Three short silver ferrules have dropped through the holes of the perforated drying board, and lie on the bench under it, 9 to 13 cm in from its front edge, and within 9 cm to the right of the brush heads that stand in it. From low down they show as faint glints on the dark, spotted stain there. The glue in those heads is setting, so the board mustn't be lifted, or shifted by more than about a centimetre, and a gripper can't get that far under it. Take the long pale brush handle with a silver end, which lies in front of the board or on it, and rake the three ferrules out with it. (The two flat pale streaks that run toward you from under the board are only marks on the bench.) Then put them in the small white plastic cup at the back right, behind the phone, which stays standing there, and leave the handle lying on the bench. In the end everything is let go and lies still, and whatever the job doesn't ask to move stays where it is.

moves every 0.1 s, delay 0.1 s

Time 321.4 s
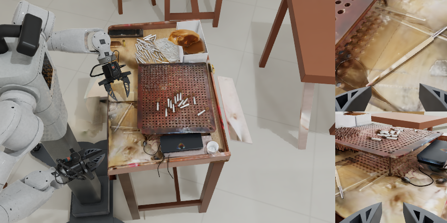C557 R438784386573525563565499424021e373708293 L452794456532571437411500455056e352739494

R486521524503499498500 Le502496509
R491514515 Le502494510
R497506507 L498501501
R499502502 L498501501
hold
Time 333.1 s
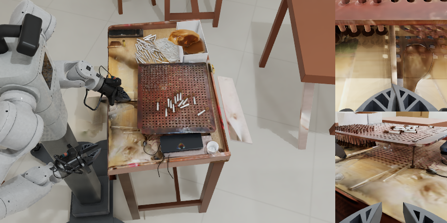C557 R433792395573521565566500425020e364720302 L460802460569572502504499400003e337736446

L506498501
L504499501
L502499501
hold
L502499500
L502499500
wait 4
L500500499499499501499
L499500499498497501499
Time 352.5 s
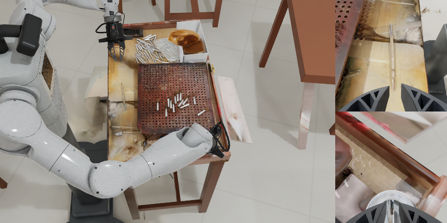C557 R548789394538585536569500428013e456719331 L447774494509575434401500486022e365704526

R483478498500501500516
R470471498499501500516
R448482507499501501509
R435494514499503501500
R425502517498502502500
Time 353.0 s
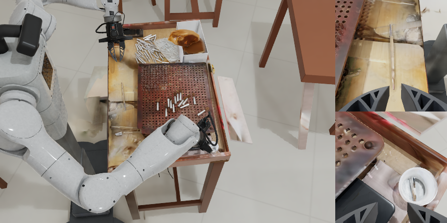C557 R532780395538586534566500425028e450721322 L447774494509575434401500486022e365704526

R425501516497502502500e478508481
R426501516498502503500
R426501518499502503500
R428500518499503502500
R426500518498502502500
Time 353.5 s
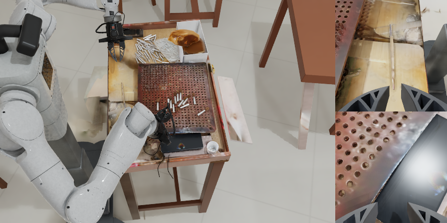C557 R496781403536589528562500421028e440727315 L447774494509575434401500486022e365704526

R425502518498502503500e495510504
R425501520499502503500e496514511
R432508518498502504500
R437515518499503505500
R454524513498505505500
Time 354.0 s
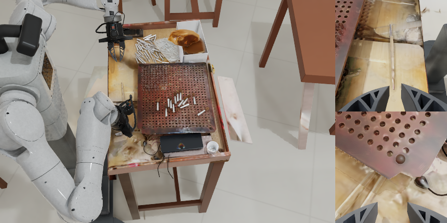C557 R461784411534591522556499417028e437734319 L447774494509575434401500486022e365704526

R465530510498505505500
R483524504497504502500
R487518503498503503500
R497507501
R499503500
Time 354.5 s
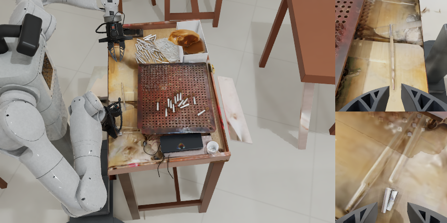C557 R448794414530594517550500413028e438738326 L447774494509575434401500486022e365704526

hold
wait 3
R502507501
R503514502
R503518502e482515502
R503518502e476518502
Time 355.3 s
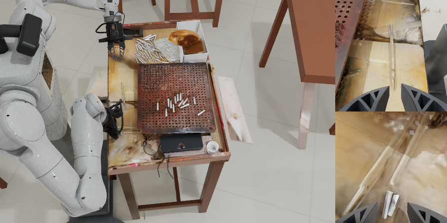C557 R449798415530594517550500413028e437739326 L447774494509575434401500486022e365704526

R500513502
R501508501
R500505500e483510501
R500505499e478513501
R499504500
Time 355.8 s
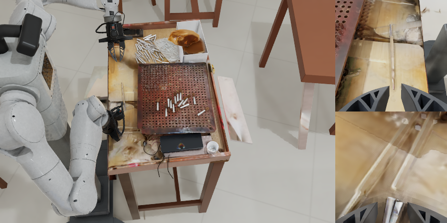C557 R450803416530594517550500413028e429745327 L447774494509575434401500486022e365704526

R500503499
R499503498
R499503498
R499503498
R499503498
R499503498
R499503498
R499501498
R499498498
R499499498499499500480e491505501
R500499499500499500480e491505501
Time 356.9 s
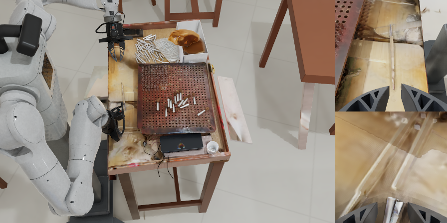C557 R449803416529594517550500413024e426747327 L447774494509575434401500486022e365704526

R499500500500500500489
hold
hold
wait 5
R501493499
R503486498501499499500
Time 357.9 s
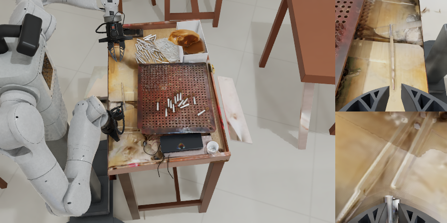C557 R449802415529594517550500413010e425747327 L447774494509575434401500486022e365704526

R507470496502496497500
R510459492502494496500e532473484
R523454490503493495500e531469479
R535455486503493494500
R553470483503496495500
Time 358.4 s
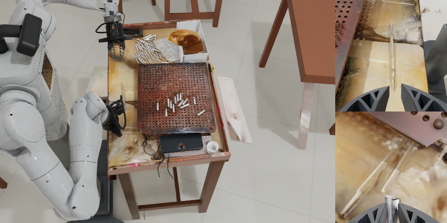C557 R454786412531592523558501419010e433739321 L447774494509575434401500486022e365704526

R567484482502497496500
R575494478501499496500
R574496478502499496500
R573497478501499497500e512476491
R574497478501499497500e516477496
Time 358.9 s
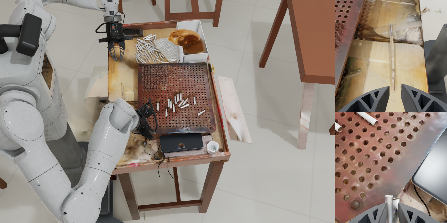C557 R486779406534589531565501424010e438727313 L447774494509575434401500486022e365704526

R575497478501498496500
R572498478501498497500
R571497480502499498500
R570498482502499498500
R562503485501499498500
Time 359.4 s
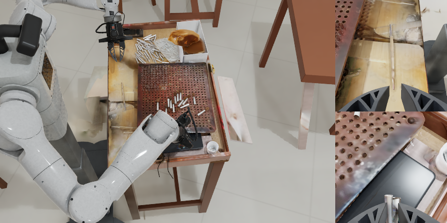C557 R521778397537586536569501427010e447718315 L447774494509575434401500486022e365704526

R553507487
R541511492
R534512494
R523510497
R516506498e504507513
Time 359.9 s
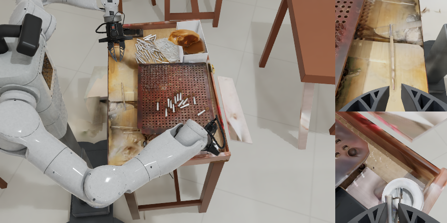C557 R543783393537585536569500428010e456713325 L447774494509575434401500486022e365704526

R508501500e500508506
R502500502
hold
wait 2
R501502500
R501505500
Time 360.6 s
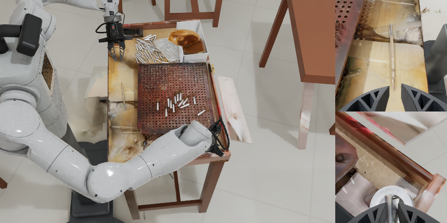C557 R546784392538585536569500428010e457715328 L447774494509575434401500486022e365704526

R502510502
R502515503
R502513503e498511507
R501510501e497511506
R501504502501500500509
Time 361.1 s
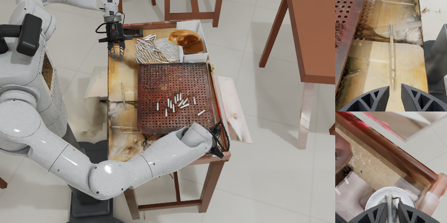C557 R547789393538585536569499428010e457717331 L447774494509575434401500486022e365704526

R500501501501500499509
R501499500501500499506
hold
hold
hold
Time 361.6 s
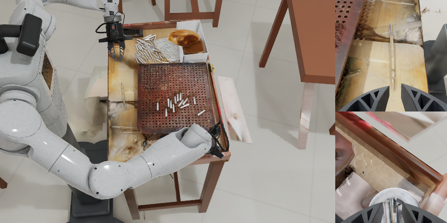C557 R547790394538585537569500428019e457719331 L447774494509575434401500486022e365704526

hold
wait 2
R499494499
R497489498
R493476494500500500531
R490466491500500500531
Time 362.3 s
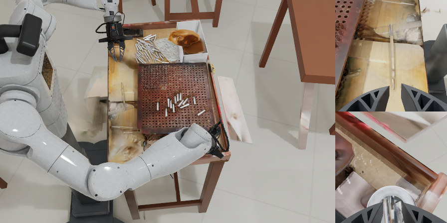C557 R546787392538585537569500428025e456718329 L447774494509575434401500486022e365704526

R488459487500500499519
R485460486
R488471488
R493481492
R496492497e499491493
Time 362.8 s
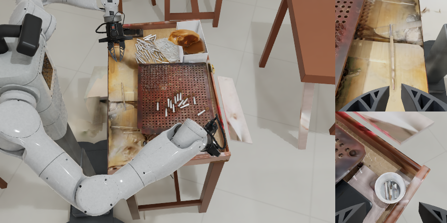C557 R541771387538585537569500428049e452714319 L447774494509575434401500486022e365704526

R499496500e501492497
R499500500
hold
hold
hold
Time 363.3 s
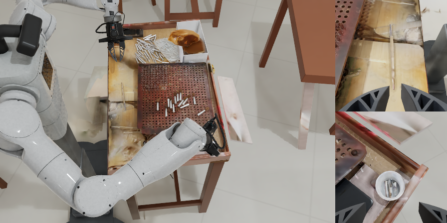C557 R540769386538585537569500428049e452712317 L447774494509575434401500486022e365704526

hold
hold
hold
hold
hold
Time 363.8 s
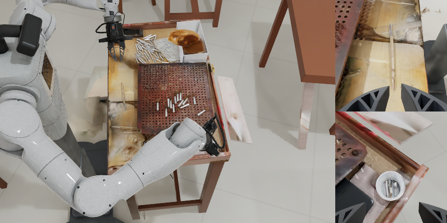C557 R540769386538585537569500428049e452712317 L447774494509575434401500486022e365704526

hold
hold
hold
hold
hold
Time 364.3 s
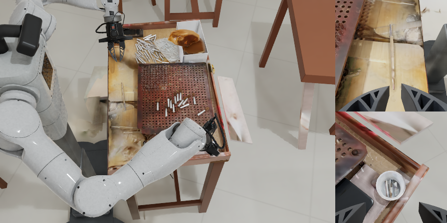C557 R540769386538585537569500428049e452712317 L447774494509575434401500486022e365704526

done
